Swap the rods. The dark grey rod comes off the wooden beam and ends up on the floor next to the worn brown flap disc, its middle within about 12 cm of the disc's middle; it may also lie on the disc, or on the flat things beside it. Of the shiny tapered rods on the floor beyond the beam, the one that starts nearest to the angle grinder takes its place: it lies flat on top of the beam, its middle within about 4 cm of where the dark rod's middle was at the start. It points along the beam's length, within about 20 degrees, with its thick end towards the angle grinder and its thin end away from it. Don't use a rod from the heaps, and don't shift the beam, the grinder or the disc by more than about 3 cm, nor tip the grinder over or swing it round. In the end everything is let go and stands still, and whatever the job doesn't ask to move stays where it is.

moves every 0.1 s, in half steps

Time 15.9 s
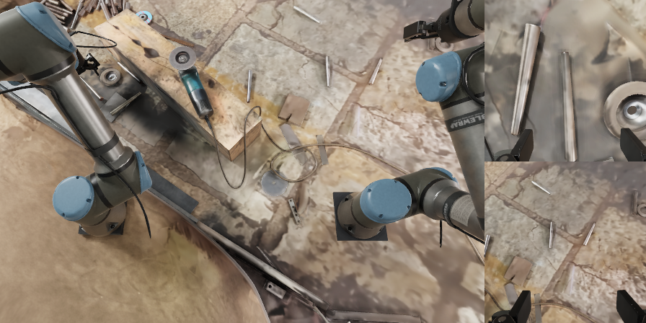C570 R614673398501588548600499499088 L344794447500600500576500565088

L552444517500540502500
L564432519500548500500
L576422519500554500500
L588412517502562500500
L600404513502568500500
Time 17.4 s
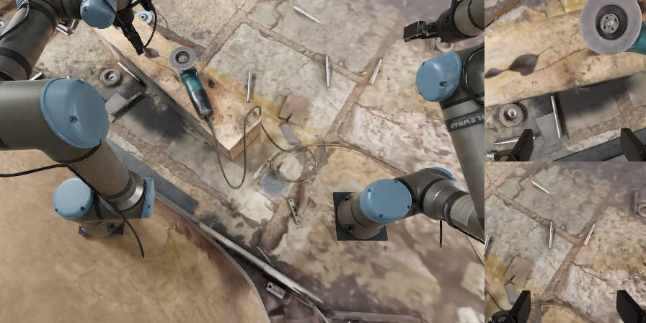C570 R614673398501588548600499499088 L414725434501600500552500414088

L591402419500576500500
L583410416500572502500
L571418418502566502500
L561428422500560502500
L550438426500552500500
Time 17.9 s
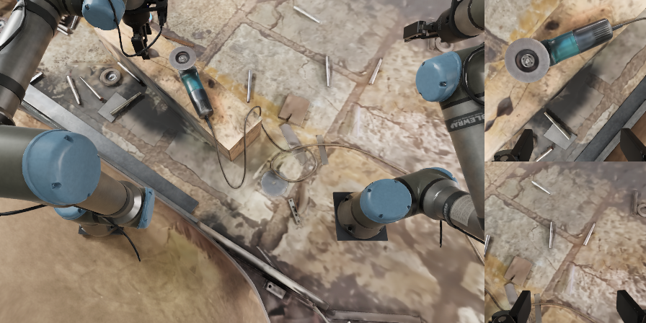C570 R614673398501588548600499499088 L431706415500600500500500400088

L542448436500546500500
L531458446500536500500
L524470461500528500500
L514482477500516500500
L506492491500508500500
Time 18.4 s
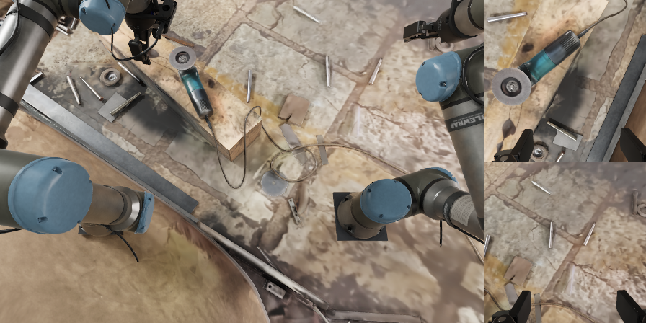C570 R614673398501588548600499499088 L436699405501600500477500403088

L502496498
hold
hold
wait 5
L505504507500502500500
L519516529500514500500
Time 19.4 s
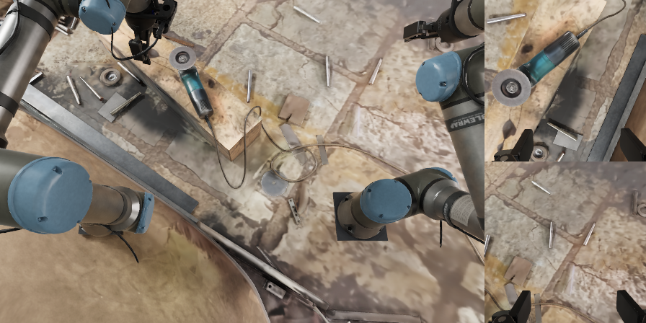C570 R614673398501588548600499499088 L437699406500600500475500403088

L541534562500528500500
L567556590500544500500
L590578610500556500500
L613604620500568500500
L631630623500574500500
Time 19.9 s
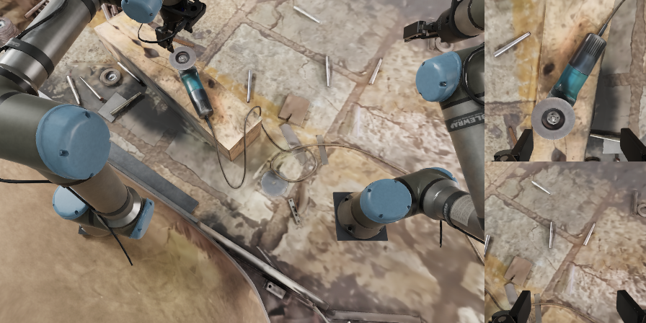C570 R614673398501588548600499499088 L455715428500600500438500421088

L646656616500578500500
L654676603500580500500
L657692584500580500500
L653700562500578500500
L643700540500572500500
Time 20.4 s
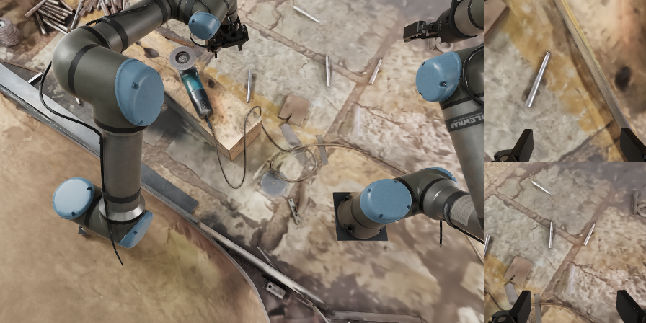C570 R614673398501588548600499499088 L490757449500600500404500473088

L626686523500564500500
L603662508500554500500
L577626499500542500500
L546580496500526500500
L520534497500510500500
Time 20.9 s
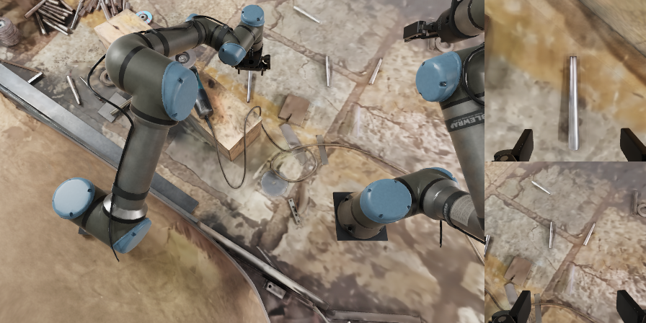C570 R614673398501588548600499499088 L509786450500600500400500507088

L504508499
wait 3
L500508500
L498512500
L498522500
L496528499
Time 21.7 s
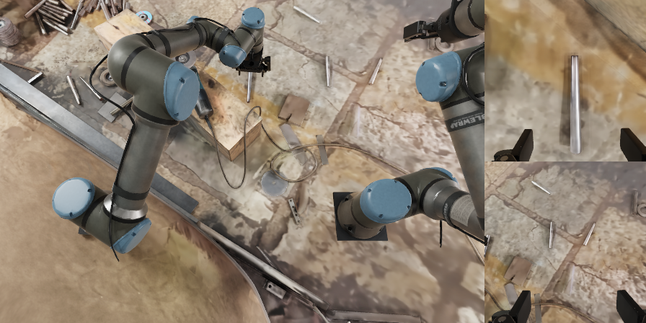C570 R614673398501588548600499499088 L509789451500600500400500508088

L496534501
L494534501
L494534501
L496534501
L496536501
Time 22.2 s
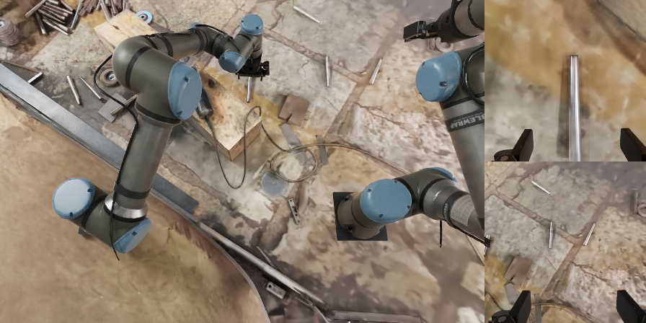C570 R614673398501588548600499499088 L509796451500600500400500508088

L498536500
L498534500
L498532498
L498522498
L498518498
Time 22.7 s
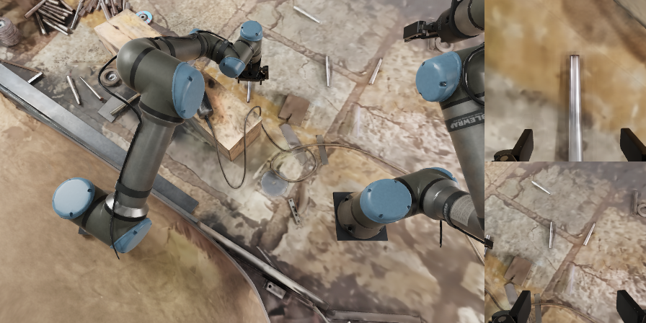C570 R614673398501588548600499499088 L509802451500600500400500508088

L498518500
L498520500
L498518500
L498512500
L498506500
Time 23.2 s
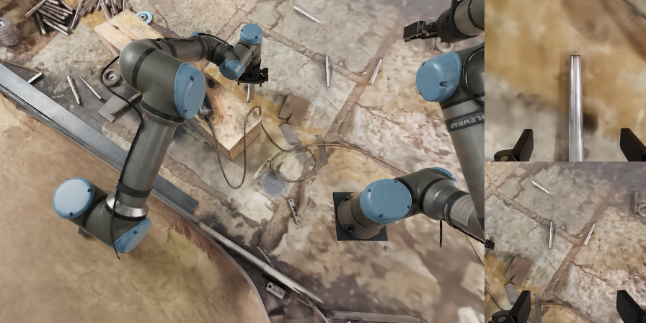C570 R614673398501588548600499499088 L509806451500600500400500508088

hold
hold
L498502500498500500460
L500502500498500500460
L500502500500500500460
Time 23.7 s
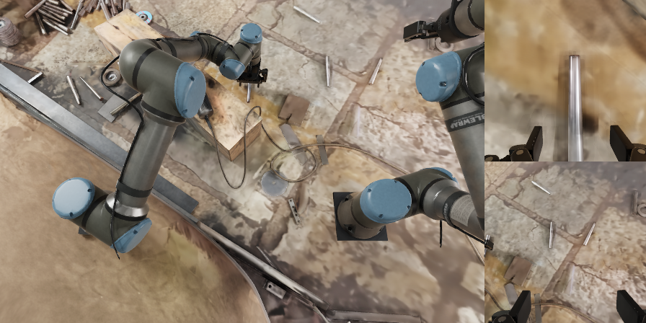C570 R614673398501588548600499499088 L508806450500600499400500508071

L500500502500500500460
L500500500500500500460
L500498500500500500460
L500500500500500500469
L500500500500500500484
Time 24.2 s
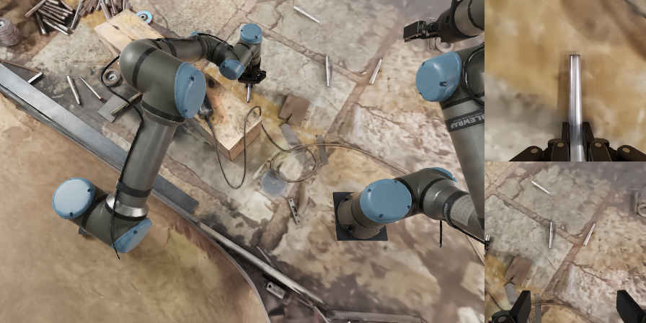C570 R614673398501588548600499499088 L508806451500600500400500508016

L500498500500500500485
L500500500500500500485
L500500500500500500485
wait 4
L500492500
L500486500
L500478500
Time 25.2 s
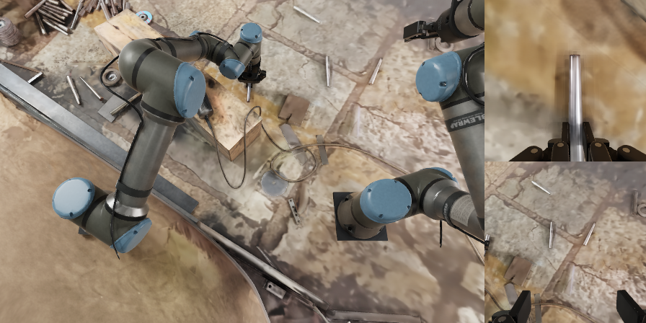C570 R614673398501588548600499499088 L508805451500600500400500508016

L500474500
L500470500
L500468500
L500470500
L500474502
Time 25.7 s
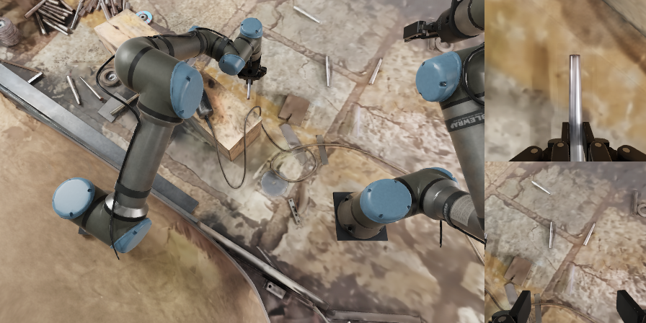C570 R614673398501588548600499499088 L508799450500600499400500508016

L500484502
L502490502
L500494502
L500496502
L500496502
L500496502
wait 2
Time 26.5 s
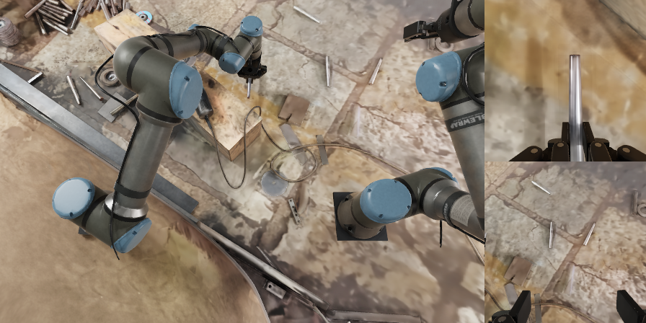C570 R614673398501588548600499499088 L508798451500600500400500508016

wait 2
L498498500500498500490
L489492506500490500490
L476482516500480500490
L462474525500468500490
L451466531498460500490
L439458535498450500490
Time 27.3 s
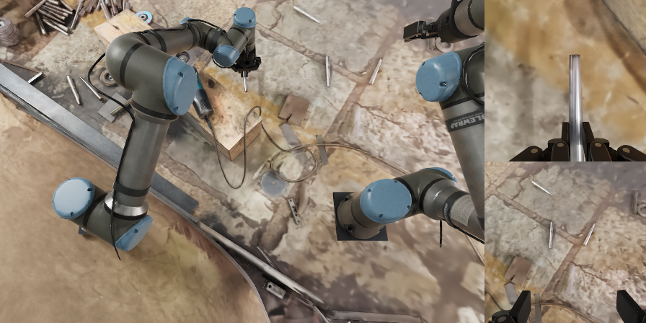C570 R614673398501588548600499499088 L501792456500600499401500486016

L428450539498442500490
L420444542500436500490
L412442542500432500490
L408440541500428500490
L405438537500426500490
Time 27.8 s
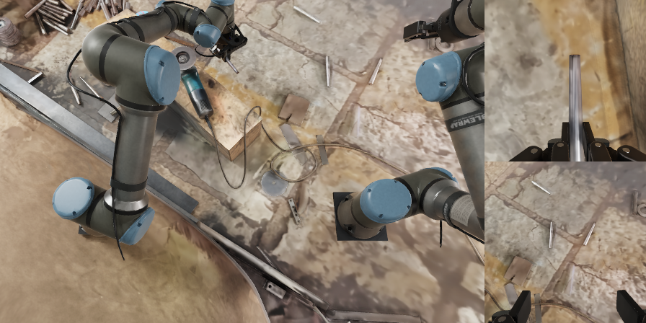C570 R614673398501588548600499499088 L482778465501600500422500438016

L403438535498424500490
L402440531498426500490
L401440528500426502490
L405440523500430502490
L408446518500432502490
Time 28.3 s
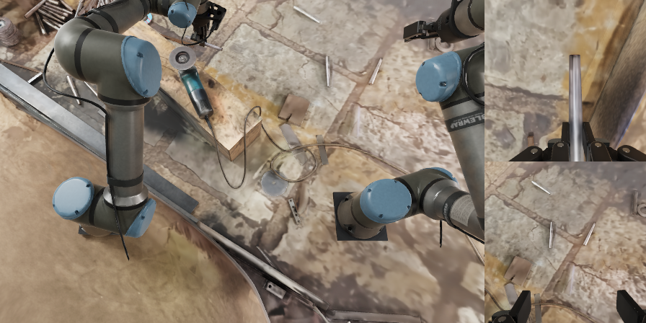C570 R614673398501588548600499499088 L460764472500600500469500405016

L415452515500438500490
L425456511502444500490
L436462507500452500490
L448470505500460500490
L462478503500472500490
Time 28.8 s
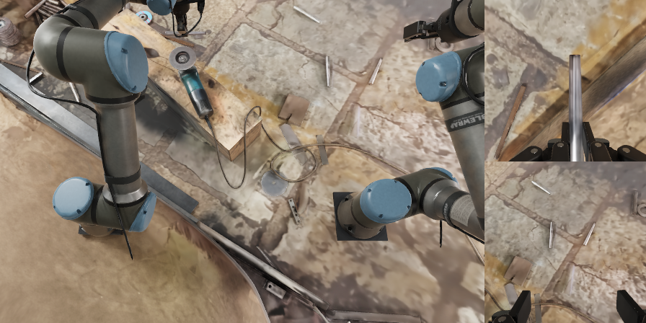C570 R614673398501588548600499499088 L445755474500600500509500400016

L476488500500482500490
L489496498498492500490
hold
hold
L500504500
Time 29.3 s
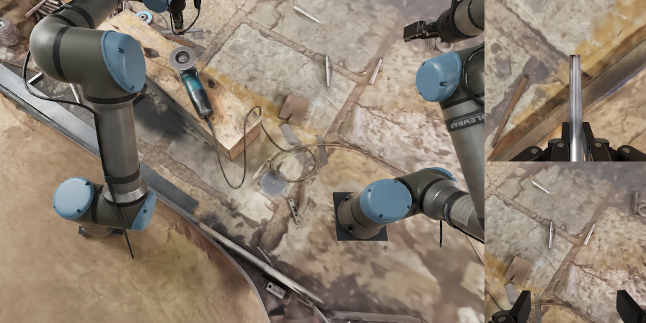C570 R614673398501588548600499499088 L443754474500600500514500401016

L500504500
L500504500
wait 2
L498502500
L498502498500494500490
L493502497500488500490
L490504492500478500490
L486504490500472500490
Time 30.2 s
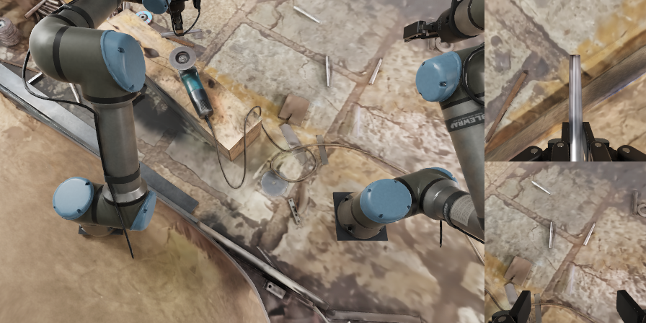C570 R614673398501588548600499499088 L442755474500600500523500403016

L484502489502466500490
L482502489502462500490
L480502487502456500490
L479504485500450498490
L476506482500446498490
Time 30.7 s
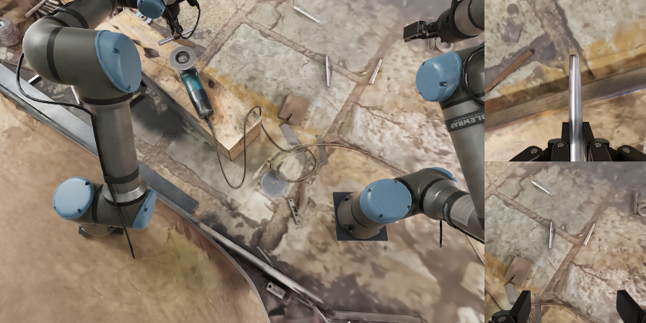C570 R614673398501588548600499499088 L437756471500600500555500416016

L476506480500442498490
L474506480500440500490
L474506478500436500490
L472508479502436500490
L472508477502434500490
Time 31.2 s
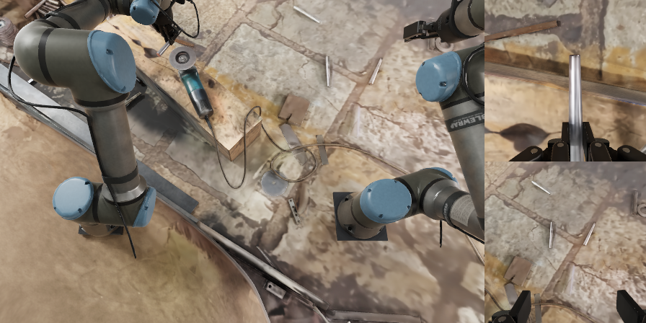C570 R614673398501588548600499499088 L432758467500600501586500448016

L472508477500434498490
L473508474500432498490
L473508474500432498490
L475508472500434500490
L475508474500436500490
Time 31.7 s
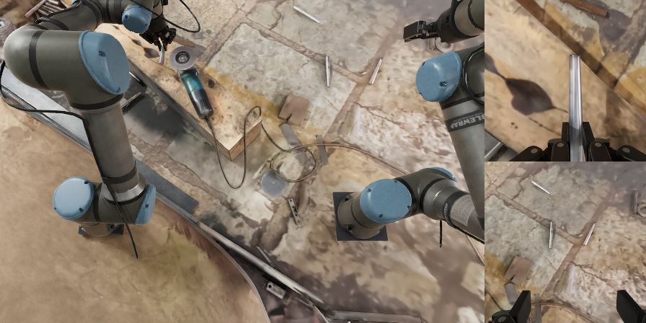C570 R614673398501588548600499499088 L425761461500600501600500504016

L477508474500438500490
L477508476500440500490
L479506475500444500490
L482506477500448500490
L484506476500452500490
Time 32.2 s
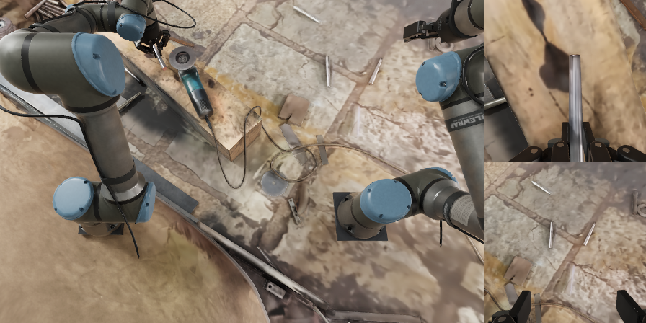C570 R614673398501588548600499499088 L420764455500600500588500548016

L484506480500456500490
L487504482500460500490
L489502486500466500490
L492502487500474498490
L494500491500482498490
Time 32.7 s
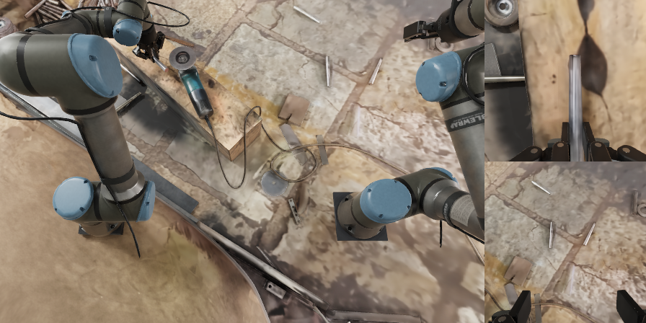C570 R614673398501588548600499499088 L417765452500600500571501570016

L497500492500488500490
L499498496
hold
hold
hold
hold
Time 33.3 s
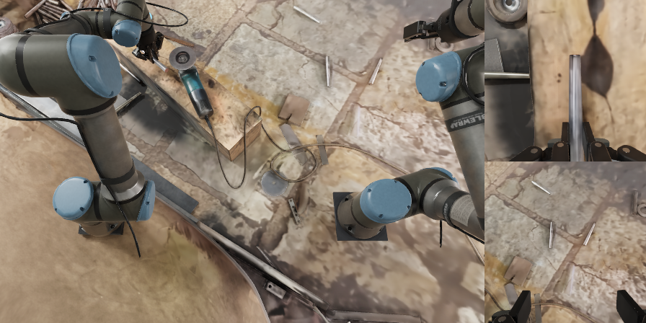C570 R614673398501588548600499499088 L417765452499600500568501573016

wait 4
L504506497
L505512495
L507522495
L509528492
L507522495
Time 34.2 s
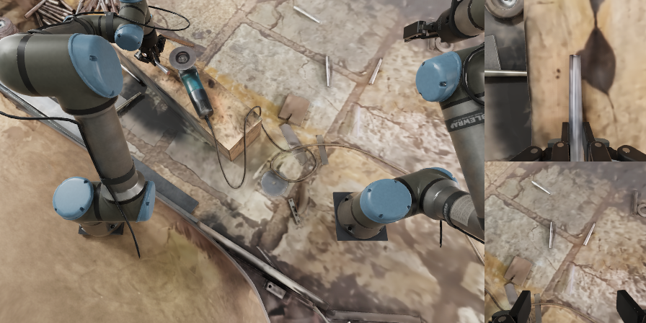C570 R614673398501588548600499499088 L418768450499600500568501573016

L503520495
L502520498
L502522498
L502518500
L500512500
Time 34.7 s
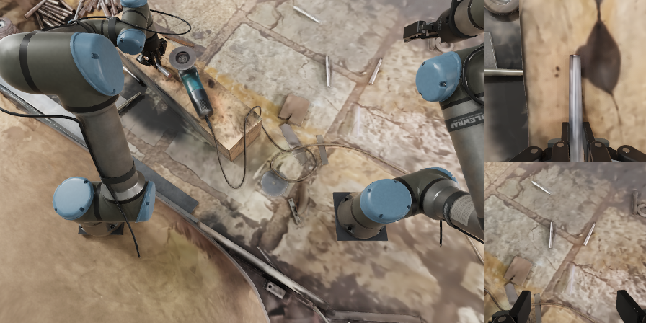C570 R614673398501588548600499499088 L419771450499600500568501573016

L500508500
L500504500500500498515
L500504500500500498515
L500502500500500500515
L500502500498500500507
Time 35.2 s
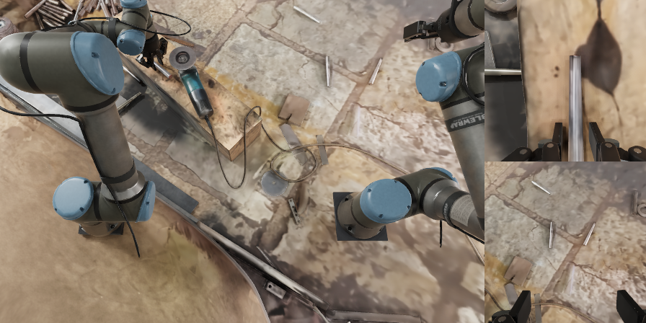C570 R614673398501588548600499499088 L419772450500600500568500573031

hold
hold
hold
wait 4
L500492500
L500486500
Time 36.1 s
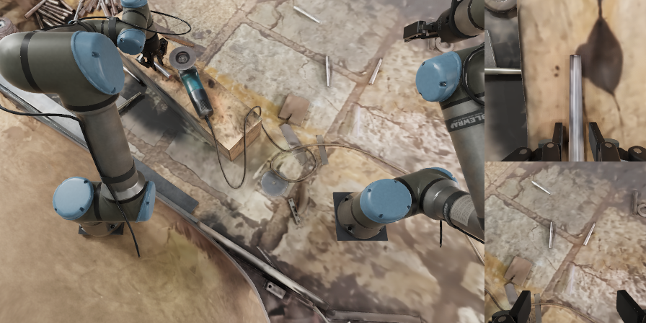C570 R614673398501588548600499499088 L419772450500600499568501573031

L500476500502500500510
L500472500502500500510
L500468500502500500540
L500470500500500500540
L498468502500500502540
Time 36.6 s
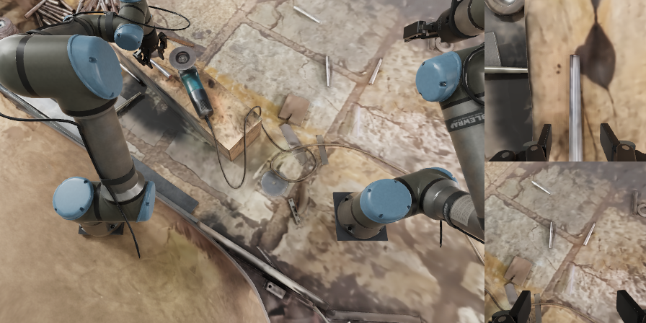C570 R614673398501588548600499499088 L419767449500600499568500573053

L498468502500500502534
L500478500500500500522
L502490500500500500510
hold
hold
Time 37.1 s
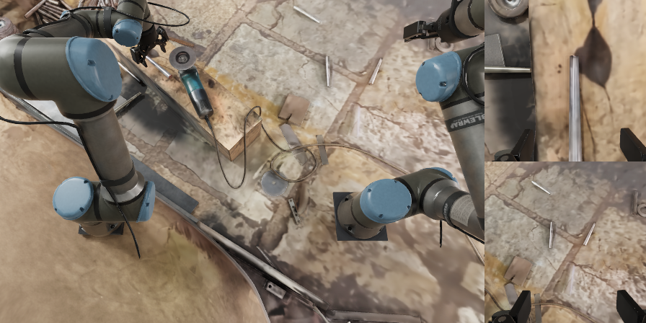C570 R614673398501588548600499499088 L419763450500600499568501573088

L497460507
L492384512
L490352510
L491402506
L496472501
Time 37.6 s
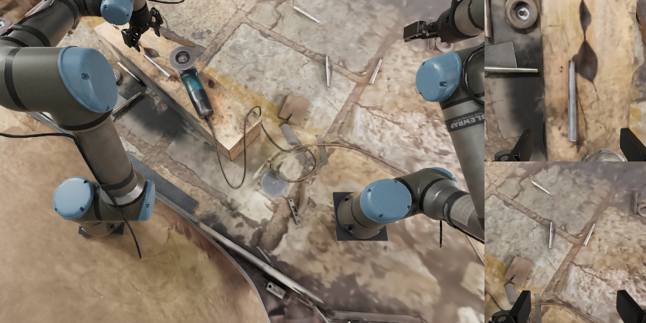C570 R614673398501588548600499499088 L417743451500600499568501573088

hold
hold
hold
hold
hold
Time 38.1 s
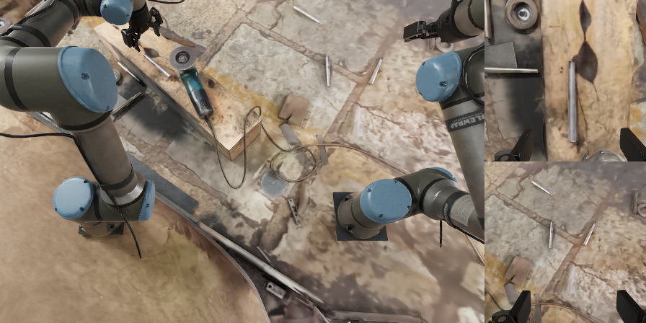C570 R614673398501588548600499499088 L417743451499600499568501573088

hold
hold
hold
hold
hold
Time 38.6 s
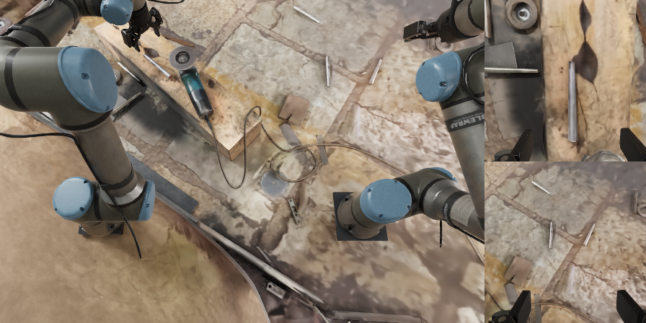C570 R614673398501588548600499499088 L417743451499600499568501573088

hold
hold
hold
hold
hold
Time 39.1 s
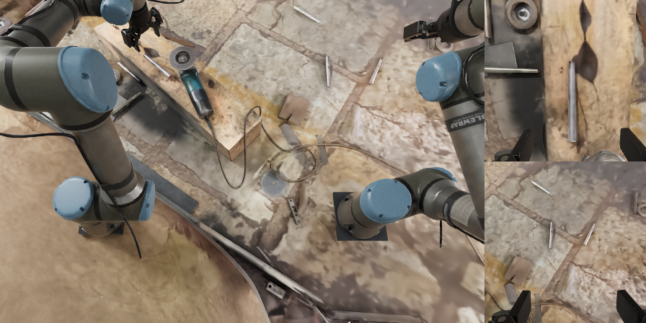C570 R614673398501588548600499499088 L417743451499600499568501573088

done
